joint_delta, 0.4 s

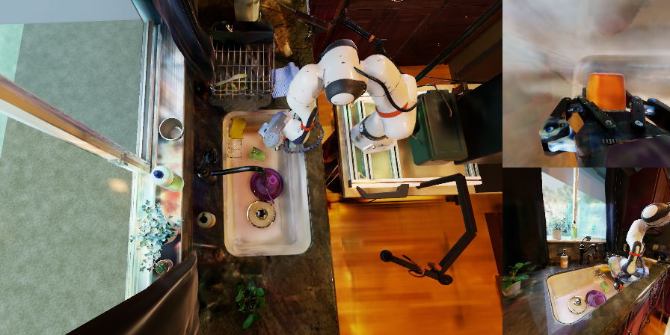R joints -10 44 8 -127 -58 148 47, 421 -45 -170, -18 -34 -92, -9 94 -33, 68. Camera 569 446 1233, 0 -22 -98, -100 0 0

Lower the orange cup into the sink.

R517525486525476511519460
